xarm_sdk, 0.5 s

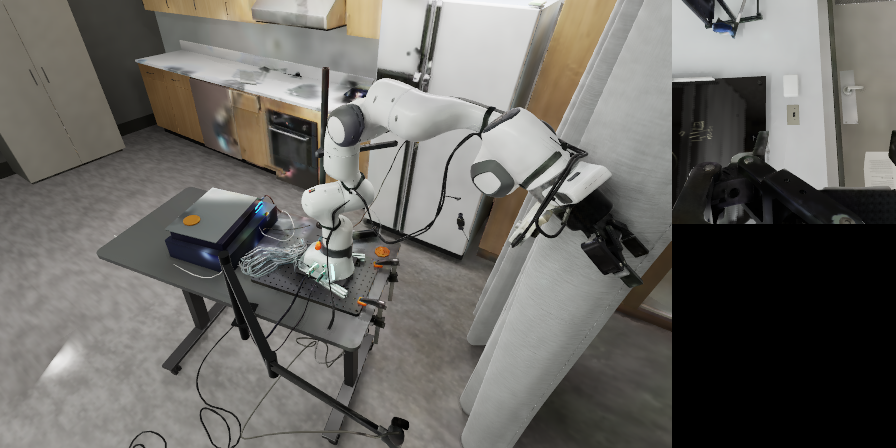R 357 681 607, 26 80 -55, -95 31 0, 87. Camera 932 363 1027, -73 -29 -61, -37 93 0
arm.set_servo_cartesian([356.8, 681.4, 607.1, 179.7, 56.8, -108.3])
arm.set_gripper_position(841)

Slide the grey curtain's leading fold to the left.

arm.set_servo_cartesian([270.8, 696.4, 614.7, 179.5, 57.8, -107.7])
arm.set_gripper_position(845)
